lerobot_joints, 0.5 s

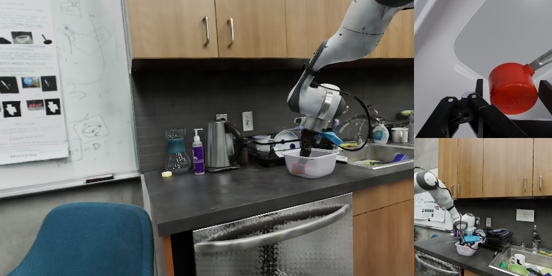R joints 13 21 -18 -123 46 149 -88, 612 -29 24, 24 24 -94, -71 71 0, 69. Camera -109 665 282, 92 -37 -11, -38 -92 -8
{"j1.pos": 13.0, "j2.pos": 21.5, "j3.pos": -18.4, "j4.pos": -122.9, "j5.pos": 46.1, "j6.pos": 149.2, "j7.pos": -87.6, "grip.pos": 77}

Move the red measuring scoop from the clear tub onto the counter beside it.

{"j1.pos": 13.0, "j2.pos": 21.5, "j3.pos": -18.4, "j4.pos": -122.9, "j5.pos": 46.1, "j6.pos": 149.2, "j7.pos": -87.6, "grip.pos": 28}
